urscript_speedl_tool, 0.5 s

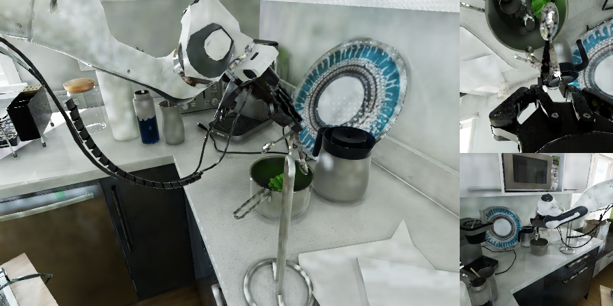R 157 291 616, 66 75 0, 18 -16 97, 36. Camera 531, -1 52 86, 100 2 0

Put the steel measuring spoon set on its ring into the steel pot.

speedl(in_tool([0.010, -0.009, 0.022, 0.00, 0.00, 0.00]), a=5)
rq_move(255)
